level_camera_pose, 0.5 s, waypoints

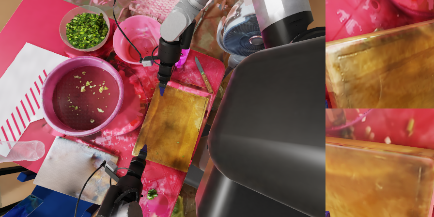R 7 776 263, -18 87 -45, 26 49 83, 95. L -88 768 -34, 8 78 62, 33 -60 72, 94. Camera 841, 0 98 21, 100 0 0
R502694316482587455526549583095 L478692242508578562533440572094

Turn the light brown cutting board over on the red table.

R501699314482587455526549583095 L480698244509579561533440573095
